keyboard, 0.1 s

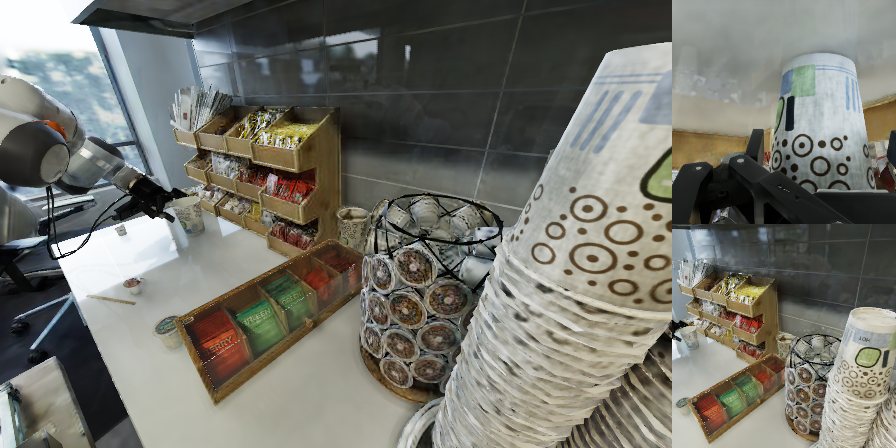R -519 350 746, 81 56 -19, 22 1 98, 88. Camera 414, -1 47 88, 100 2 0

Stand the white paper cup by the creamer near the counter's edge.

> d3 f2 s1 x1
